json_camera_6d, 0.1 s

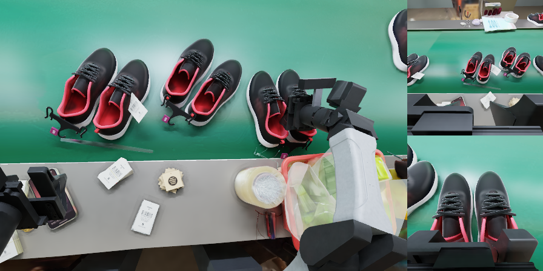R 273 -44 699, -21 -29 93, 98 -9 19, 41. L -284 79 373, -14 -62 77, 98 0 18, 74. Camera 661, 16 -19 -97
{"right": {"position": [0.273, -0.044, 0.699], "rotation": [-0.029, -0.951, -0.306, 0.978, -0.091, 0.190], "gripper": 0.041}, "left": {"position": [-0.284, 0.079, 0.373], "rotation": [0.115, -0.784, -0.610, 0.983, 0.003, 0.182], "gripper": 0.074}}

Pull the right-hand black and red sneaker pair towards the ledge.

{"right": {"position": [0.274, -0.050, 0.697], "rotation": [-0.026, -0.945, -0.326, 0.978, -0.091, 0.187], "gripper": 0.030}, "left": {"position": [-0.284, 0.079, 0.373], "rotation": [0.115, -0.785, -0.609, 0.983, 0.004, 0.182], "gripper": 0.074}}
